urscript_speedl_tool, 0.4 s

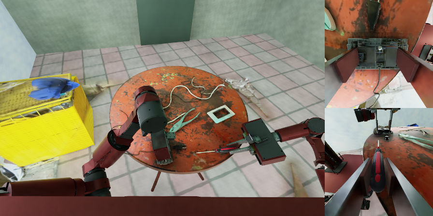R 271 556 283, -91 41 -9, -10 0 100, 19. L 5 555 286, 16 99 2, 17 -1 -99, 60. Base. Head 0 49. Camera 590, 0 75 67, 100 0 0

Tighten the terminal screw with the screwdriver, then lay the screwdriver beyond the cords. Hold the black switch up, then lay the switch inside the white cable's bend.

speedl(in_tool([0.054, 0.002, -0.019, -0.01, -0.02, -0.03]), a=5) # right
rq_move(255) # right
speedl(in_tool([0.003, -0.005, -0.023, 0.00, 0.00, 0.03]), a=5) # left
rq_move(202) # left
set_base([0.000, 0.000, 0.000])
set_head([0.00, 0.00])
